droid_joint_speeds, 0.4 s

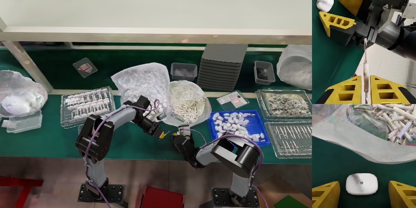R joints 52 109 32 36 35 27, 307 -74 13, 83 12 -54, 15 -99 0, 50. L joints -26 109 71 -47 56 11, 257 34 107, -32 -77 -56, -47 -38 79, 5. Camera -115 44 965, 54 2 -84, 3 -100 -1

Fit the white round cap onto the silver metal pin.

[0.02, 0.04, 0.01, 0.01, 0.02, 0.01, 0.90, 0.00, 0.00, 0.00, 0.00, 0.00, 0.00, 1.00]
